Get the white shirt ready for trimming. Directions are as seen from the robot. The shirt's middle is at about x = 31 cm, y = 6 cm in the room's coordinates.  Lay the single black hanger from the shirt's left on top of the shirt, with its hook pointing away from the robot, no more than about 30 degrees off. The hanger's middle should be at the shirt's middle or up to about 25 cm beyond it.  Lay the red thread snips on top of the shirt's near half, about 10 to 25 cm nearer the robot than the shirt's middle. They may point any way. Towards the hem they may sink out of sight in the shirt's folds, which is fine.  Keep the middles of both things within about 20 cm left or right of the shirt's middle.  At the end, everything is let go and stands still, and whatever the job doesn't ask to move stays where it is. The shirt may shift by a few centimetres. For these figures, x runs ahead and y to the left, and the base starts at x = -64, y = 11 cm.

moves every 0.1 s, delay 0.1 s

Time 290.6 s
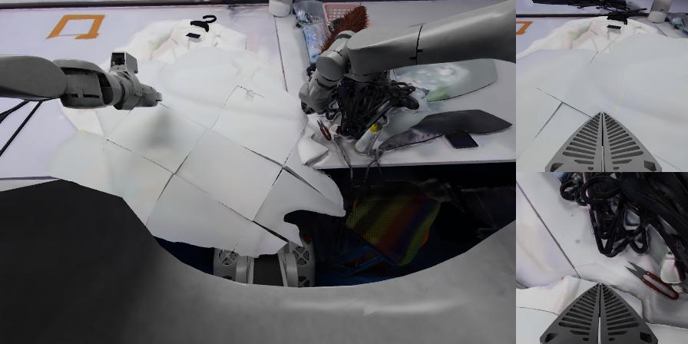C559 R547648405500591542577527442000e602538312 L414626403499570572600501500000e385504290 E500560

L500505500
L500506500
L500506500
L500506500
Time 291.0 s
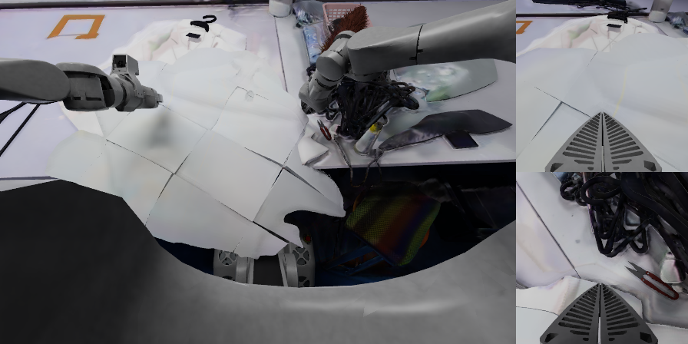C559 R547648405500591542577527442000e602538312 L414627403499570572600501500000e386504291 E500560

L500500500
L500500500
hold
hold
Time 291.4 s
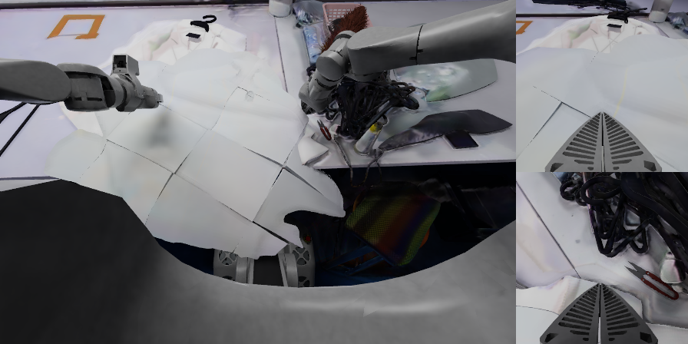C559 R547648405500591542577527442000e602538312 L414627403499570572600501500000e386504292 E500560

hold
L500502499
L500502499
L500502500
hold
L500502500
hold
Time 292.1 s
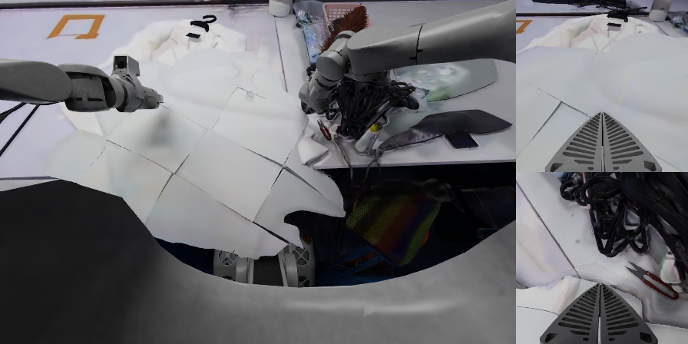C559 R547648405500591542577527442000e602538312 L414628403499570572600501500000e386504292 E500560

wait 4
L500501500
hold
hold
L500501500
hold
hold
R499502496 L500501500
R498504493
R498504491 L500501500
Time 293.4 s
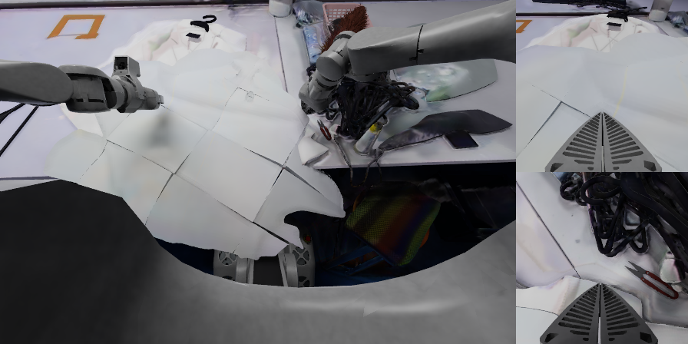C559 R547648404500591542576527441000e602538312 L414628403500570572600501500000e386505292 E500560

R499504489
R499505487 L500501500
R498504487 L499501501
R497504488
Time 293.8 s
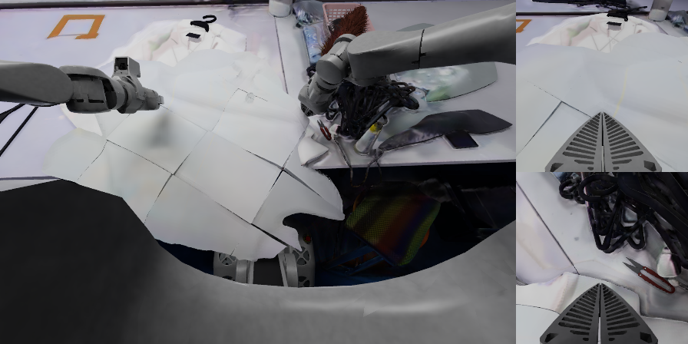C559 R547648401500590543576528441000e604538311 L414629403500570571600501500000e386505293 E500560

R497503488
R498503488
R497503488
R497502489 L501500501
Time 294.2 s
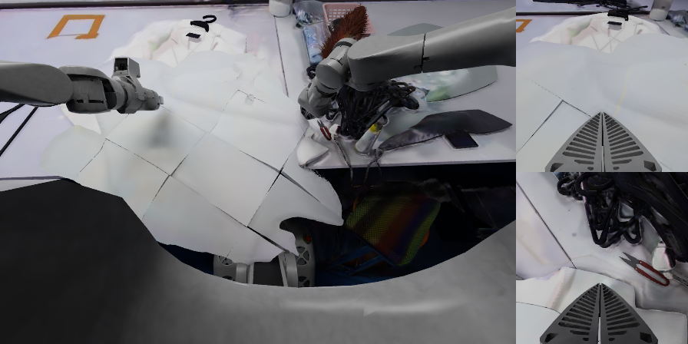C559 R546648398500591542576527441000e605538310 L414629403499570571600501500000e386505293 E500560

R497502489
R497502492
R497502493
R497501493
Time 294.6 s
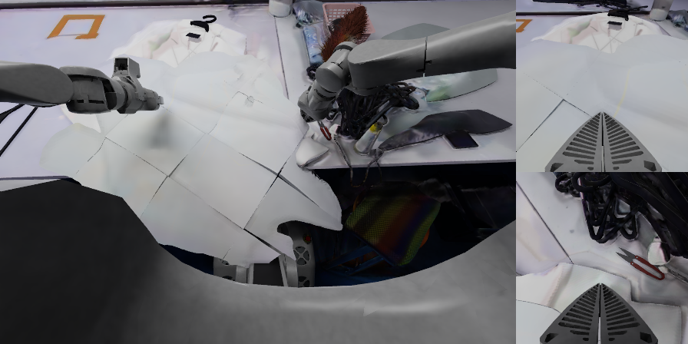C559 R546649395501591542576527441000e606538309 L414629403499570571600501500000e386505293 E500560

R497501493
R497501493
R497501493 L501500501
R496501493
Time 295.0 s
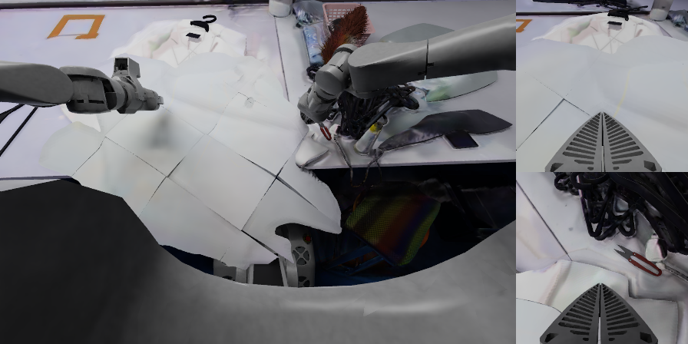C559 R545649392501591542576527441000e607538309 L414629403499570571600501500000e386505293 E500560

R497501495
R498501498 L502500500
R498501499 L502500500
R498501499 L501501501
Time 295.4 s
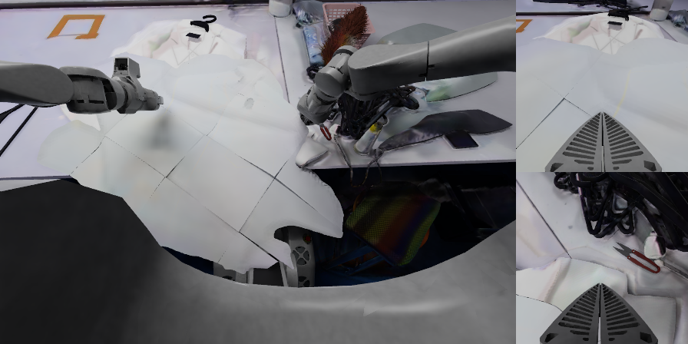C559 R545649391501591542576527441000e607538308 L414629403499570571600501500000e386505293 E500560

R499501499
R498501499
hold
hold
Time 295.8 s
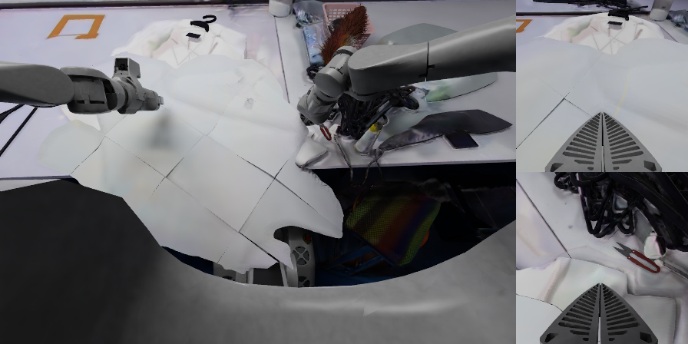C559 R545649391501591542576527441000e607538308 L414630403499570571600501500000e387505293 E500560

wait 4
L501502500
L501505500
L501506500
L501504499
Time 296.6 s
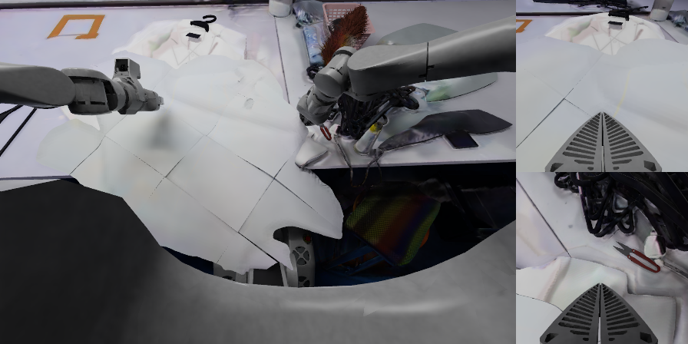C559 R545649391501591542576527441000e607538308 L413630404499570572600501500000e387505294 E500560

L501502498
L501502499
L501502499
L502502498
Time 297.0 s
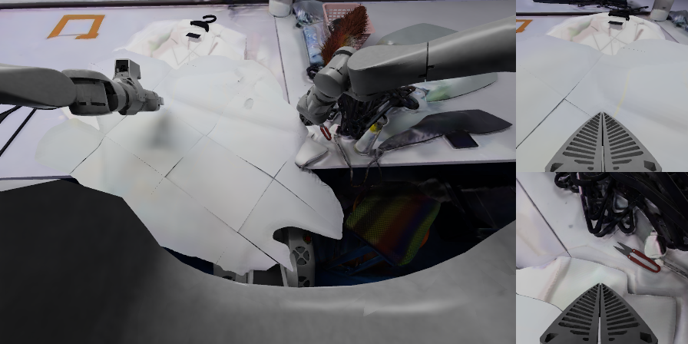C559 R544649391500591542576527441000e607538308 L413630404499569572600501500000e387506294 E500560

L502501498
L501501498
L501501498
L502502498
L502502498
L502502498
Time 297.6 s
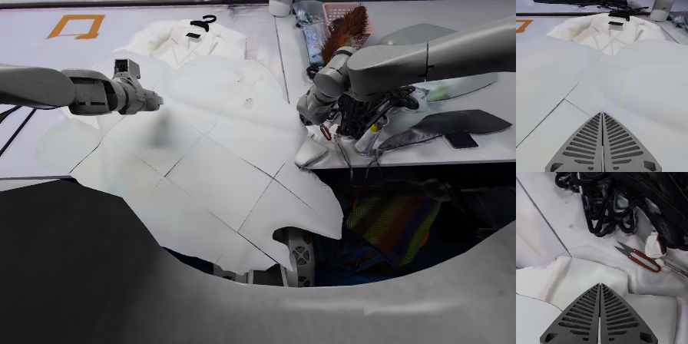C559 R544649391500591542576527441000e607538308 L413630404499569572600501500000e387506294 E500560

L502502498
L502502498
L502502498
L502502498
L502502498
R500500498 L502502498
R500500496500499500500 L502503498
R499500494 L502503498
R499500496 L502502498
R499499496 L502501499
